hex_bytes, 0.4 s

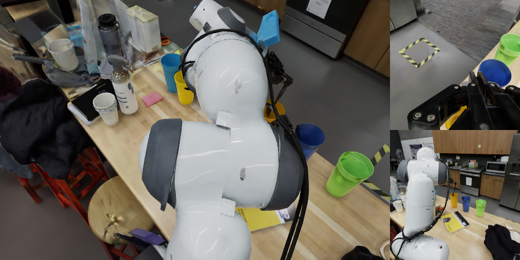R 275 541 627, 80 57 -16, -18 -3 -98, 8. Camera 821, 0 78 63, 100 0 0

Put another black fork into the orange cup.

4F78019E17F37FD7FEFEE
